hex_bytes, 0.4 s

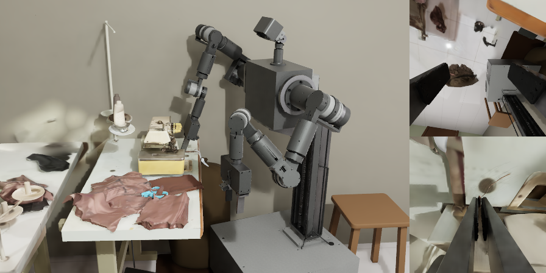R -105 807 2044, -33 94 -5, 14 0 -99, 3. L 105 758 1383, -1 100 -1, -36 1 93, 86. Camera 845, 0 34 94, 100 0 0

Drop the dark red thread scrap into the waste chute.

84497086A8048477D5FBE800800800800800800000
